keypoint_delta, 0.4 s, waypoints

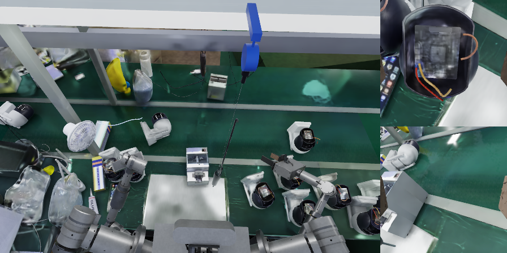R 416 1104 536, -62 39 68, 77 47 43, 78. L -311 1145 518, -17 92 35, 90 0 43, 78. Camera 1376, 0 83 55, 100 -1 0

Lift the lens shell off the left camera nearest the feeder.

R497500501499499498498498501 L498503502501498504500499507
